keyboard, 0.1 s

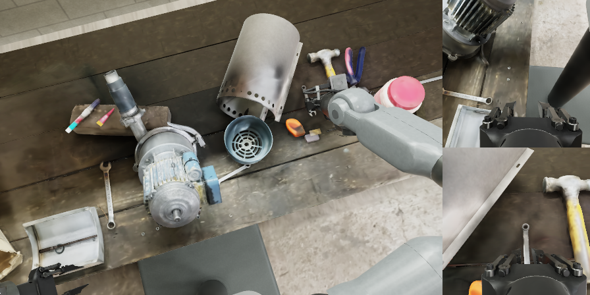R 275 1050 435, -10 89 44, 97 0 24, 22. L -320 877 -72, 46 87 18, 37 0 -93, 40. Camera 1073, 0 97 26, 100 0 0

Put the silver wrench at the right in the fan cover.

R> f2 x1
